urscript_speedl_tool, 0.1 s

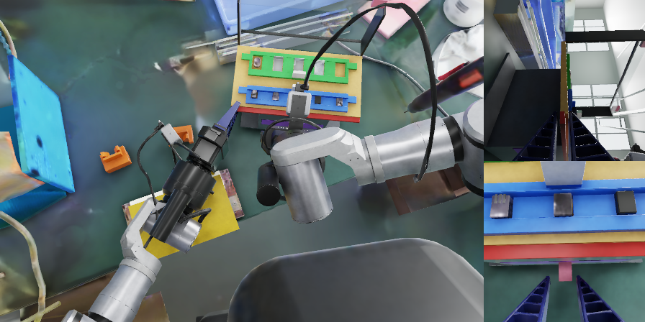R 106 848 275, 5 81 59, 99 1 -10, 29. L -13 814 318, 44 0 90, 0 -100 1, 15. Camera 919, 0 97 24, 100 0 0

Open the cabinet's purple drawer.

speedl(in_tool([-0.001, -0.001, 0.024, 0.00, 0.00, 0.00]), a=5) # right
rq_move(191) # right
speedl(in_tool([0.004, -0.002, 0.000, 0.00, 0.00, 0.00]), a=5) # left
rq_move(233) # left
